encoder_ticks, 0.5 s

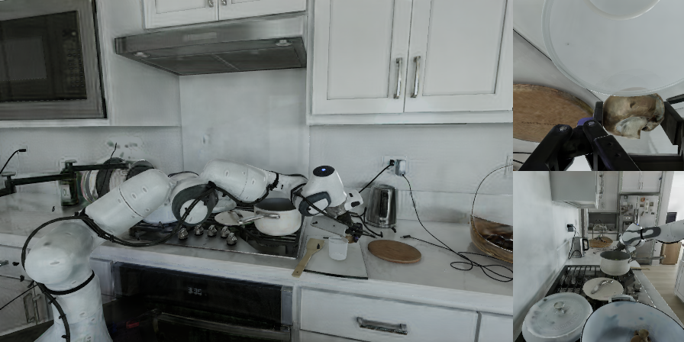R joints -19 57 10 -54 7 141 -30, 891 -187 47, 54 7 -84, -14 99 0, 54. Camera 52 -815 476, 54 83 -16, 84 -55 -1
1827,2695,2162,1439,2127,3648,1706,54

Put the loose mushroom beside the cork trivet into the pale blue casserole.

1823,2666,2164,1426,2129,3632,1708,54
